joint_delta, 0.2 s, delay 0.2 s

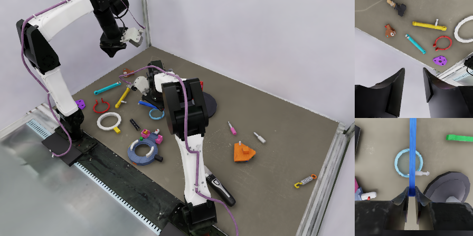R joints 54 121 94 -32 -4 -46, 302 96 70, 21 46 -86, 95 12 29, 11. L joints -4 89 102 -87 -2 60, 293 322 265, 28 2 -96, -86 -43 -26, 36. Camera -230 -399 776, 54 42 -73, 60 -80 -1

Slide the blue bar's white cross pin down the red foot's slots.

R522360362572563347489 L442533505475566468501
